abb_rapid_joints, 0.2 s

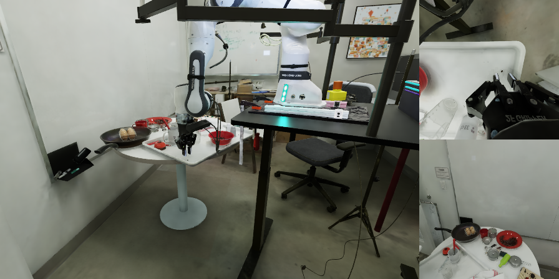R joints 34 65 0 -114 15 178 29, 423 253 46, -1 -1 -100, 16 99 -1, 27. Camera -173 1008 473, 49 -80 -35, -86 -52 -1
MoveAbsJ [33.6,65.3,-0.2,-114.1,14.6,178.5,29.2], vmax, fine, tool0;
g_MoveTo 27.3;

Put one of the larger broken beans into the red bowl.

MoveAbsJ [33.9,67.5,0.1,-112.1,14.7,178.9,29.6], vmax, fine, tool0;
g_MoveTo 27.2;
